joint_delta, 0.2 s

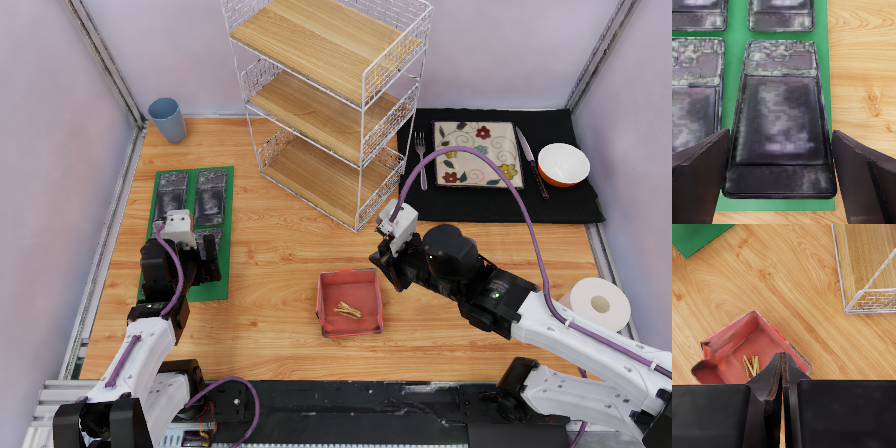R joints 51 57 41 -7 -1 0, 216 -43 209, 57 71 -40, 78 -63 0, 0. L joints 5 52 15 6 1 1, 280 327 81, 86 6 -51, 7 -100 0, 75. Camera -162 5 971, 51 2 -86, 1 -100 -2

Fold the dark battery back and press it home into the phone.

L496522449585492495460
